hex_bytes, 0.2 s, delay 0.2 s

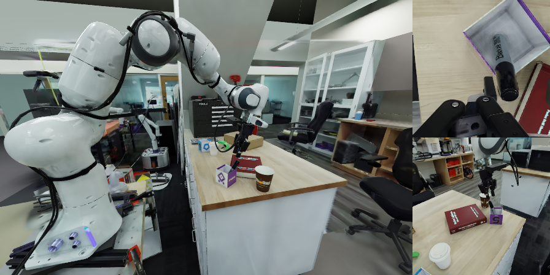R 152 285 664, -31 95 -2, -10 -1 99, 47. Camera 455, -1 28 96, 100 2 0

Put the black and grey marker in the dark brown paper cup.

7D4801895800800800746
